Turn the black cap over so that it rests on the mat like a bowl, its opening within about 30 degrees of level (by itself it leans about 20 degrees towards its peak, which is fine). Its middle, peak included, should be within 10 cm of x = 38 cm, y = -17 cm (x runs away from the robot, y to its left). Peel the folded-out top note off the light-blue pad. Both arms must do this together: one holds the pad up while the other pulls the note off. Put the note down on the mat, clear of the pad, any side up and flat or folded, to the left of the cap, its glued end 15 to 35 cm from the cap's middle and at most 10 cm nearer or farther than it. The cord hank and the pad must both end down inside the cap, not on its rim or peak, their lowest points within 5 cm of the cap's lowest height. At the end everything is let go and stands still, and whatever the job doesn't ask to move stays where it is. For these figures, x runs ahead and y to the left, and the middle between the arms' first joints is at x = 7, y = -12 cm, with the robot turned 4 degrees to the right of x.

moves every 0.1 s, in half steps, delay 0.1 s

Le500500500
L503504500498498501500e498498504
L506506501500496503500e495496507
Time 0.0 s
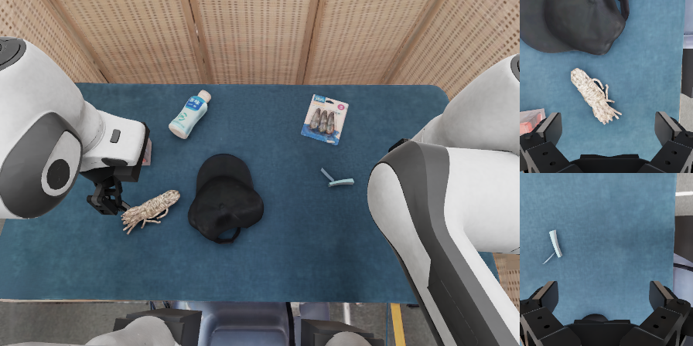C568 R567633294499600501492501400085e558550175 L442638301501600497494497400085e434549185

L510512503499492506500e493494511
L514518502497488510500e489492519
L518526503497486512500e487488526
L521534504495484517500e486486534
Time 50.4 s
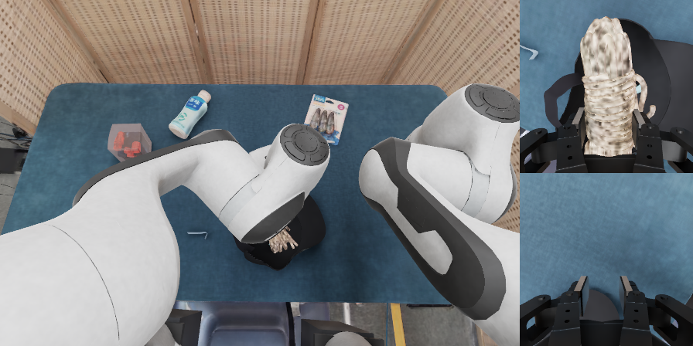C568 R577658305500600500542500409030e556542201 L511669293489599496591512540039e447542224

L500494497
L500496497
hold
hold
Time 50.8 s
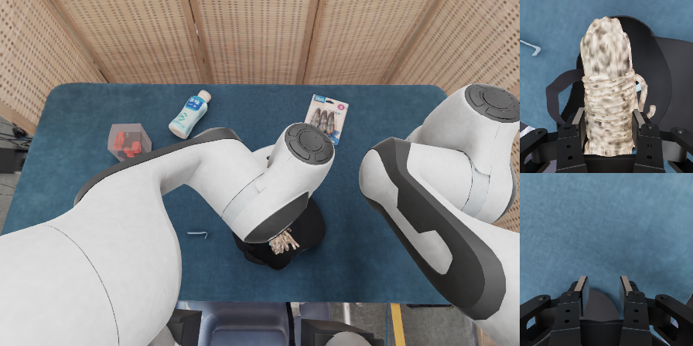C568 R577658305500600500542500409030e556542201 L512668292487599495590514541039e447542224

L495502504
L495502504
L495500504
L497500502
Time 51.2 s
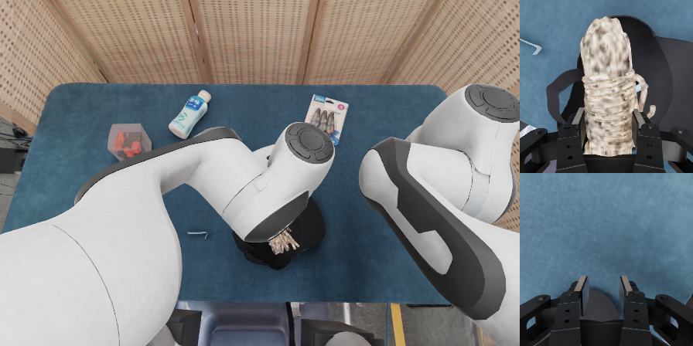C568 R577658305500600500542500409030e556542201 L511668292487599494590514542039e447542225

hold
hold
L501530502
L503560500
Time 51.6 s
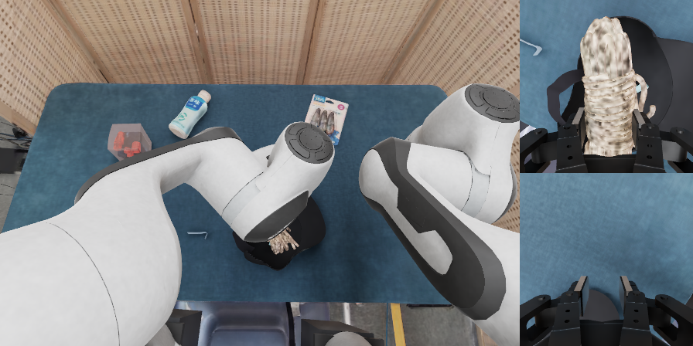C568 R577658305500600500542500409030e556542201 L511668292487599494590514541039e447542225

L504566502
L506584501500498497490
L506592498
L503598498
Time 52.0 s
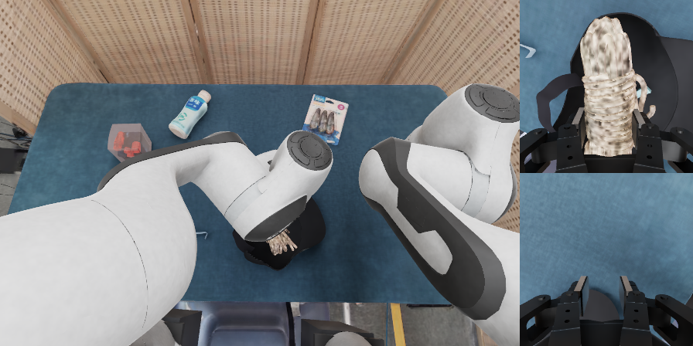C568 R577658305500600500542500409030e556542201 L511676293486599494590515541039e450543231

L502600499
L500590500
L501578502
L503560500
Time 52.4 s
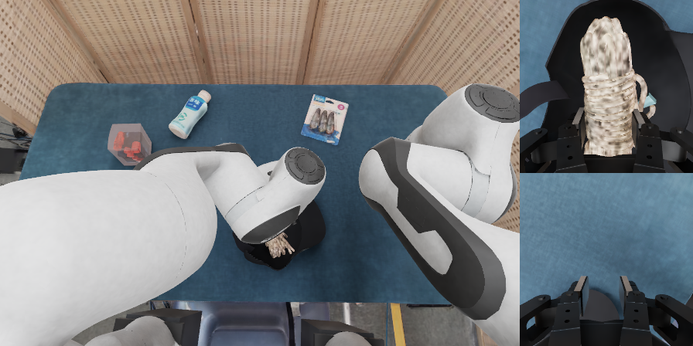C568 R577658305500600500542500409030e556542201 L511689293485599494590516541039e454546241

L503546500
L506532501
L506524501
L508514501503498498518
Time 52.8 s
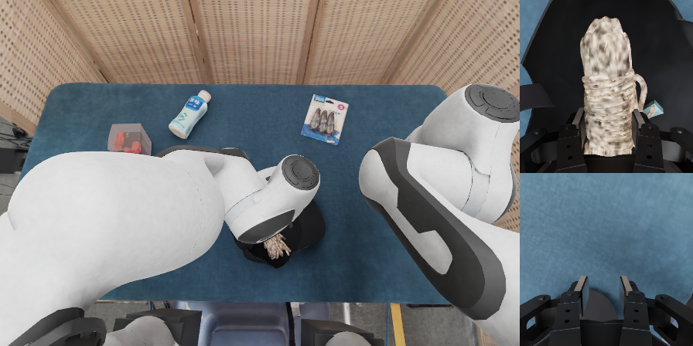C568 R577658305500600500542500409030e556542201 L511696292485599493590516541039e456549247

L508508501503498498518
L510504503502498496518
L508502504503498495511
L508502504503498495500
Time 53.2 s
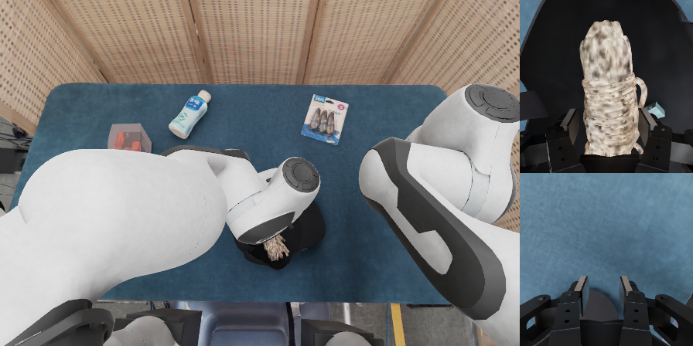C568 R577658305500600500542500409030e556542201 L511697292485599494590516541056e457549248

L506502501
hold
hold
L498502497
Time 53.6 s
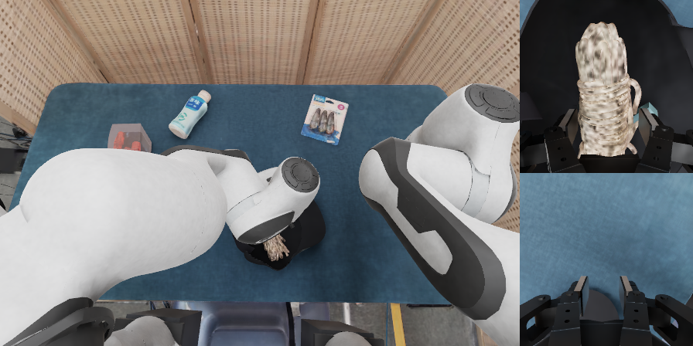C568 R577658305500600500542500409030e556542201 L512697293487599495590514542057e457549249

L495502497
L495500497
L496498498
L497474500
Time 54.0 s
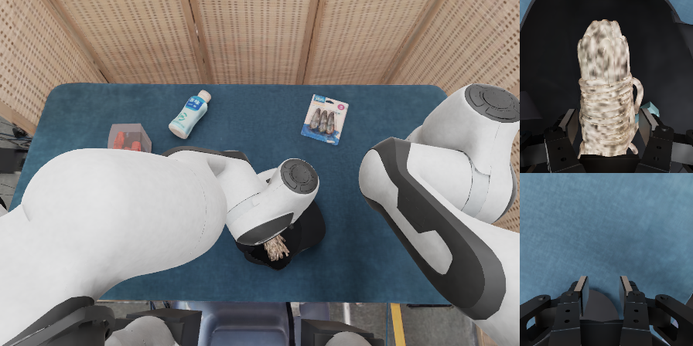C568 R577658305500600500542500409030e556542201 L512698293487599495590514542057e457549248

L498448501
L498416501
L498392497
L495366494
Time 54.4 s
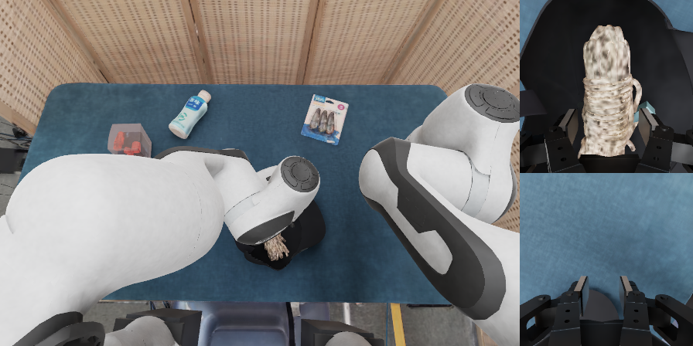C568 R577658305500600500542500409030e556542201 L512694294488599496589513543057e455548245

L494350492
L495340491
L496338488
L499380486494502499500
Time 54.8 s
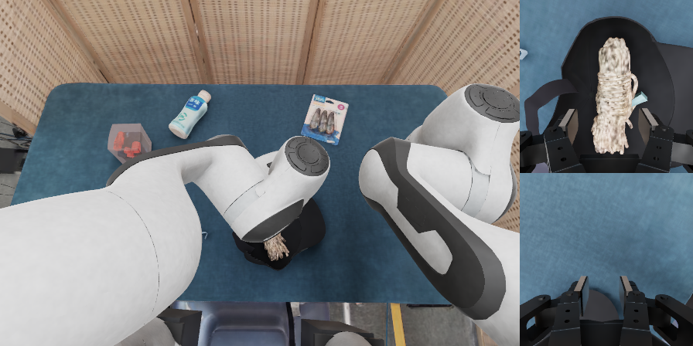C568 R577658305500600500542500409030e556542201 L512675295487599497589513544057e450543231

L501424482494504499500
L502464480492504499500
L504488479489504499500
L507494479489504499500
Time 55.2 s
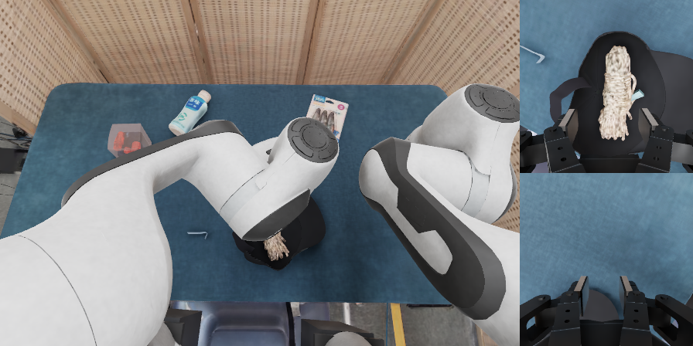C568 R577658305500600500542500409030e556542201 L511664295486599499589513544057e446542222

L507494479489504499500
L506494485492502499500
L507492492
L504492499
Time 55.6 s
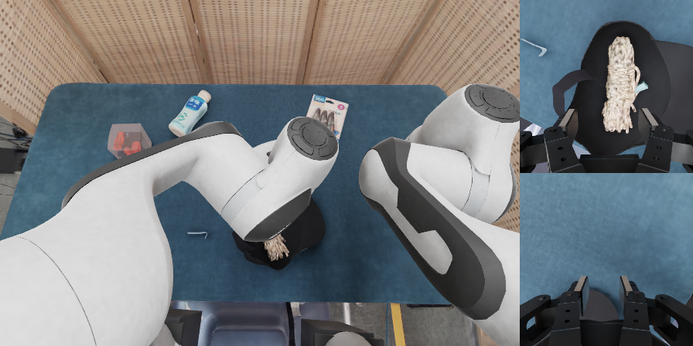C568 R577658305500600500542500409030e556542201 L511664292487599495589514542057e446542222

L502494503
L500498503
hold
hold
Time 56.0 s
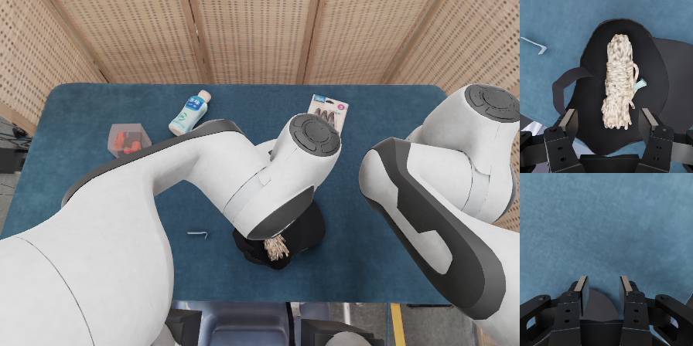C568 R577658305500600500542500409030e556542201 L512663292487599494590514542057e446542222

hold
hold
hold
hold
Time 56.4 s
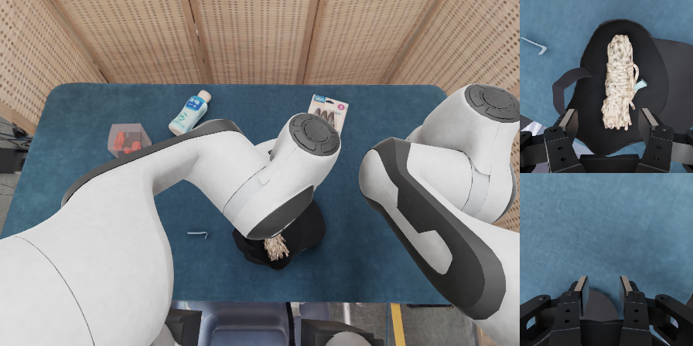C568 R577658305500600500542500409030e556542201 L512663293487599494589514542057e446542222

hold
hold
hold
hold
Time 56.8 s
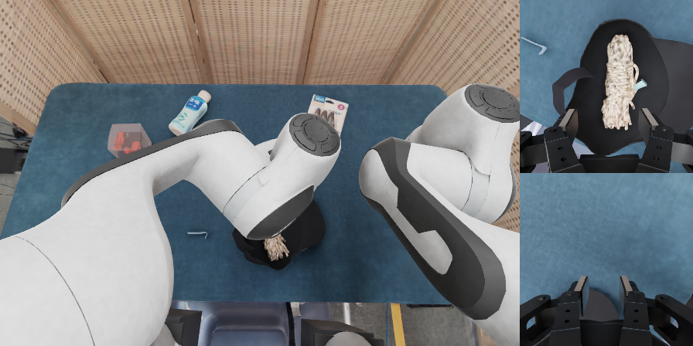C568 R577658305500600500542500409030e556542201 L512663293487599494589514542057e446542222

hold
hold
hold
hold
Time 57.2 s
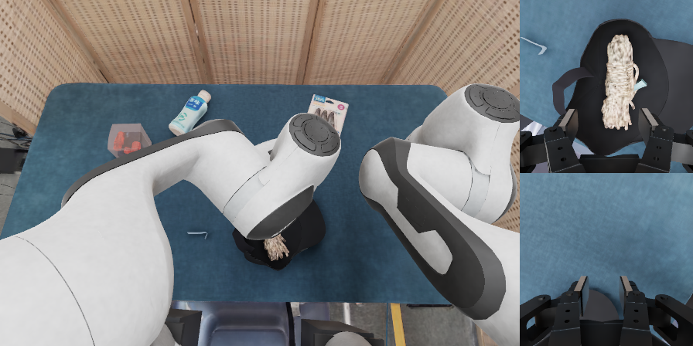C568 R577658305500600500542500409030e556542201 L512663293487599494589514542057e446542222

done
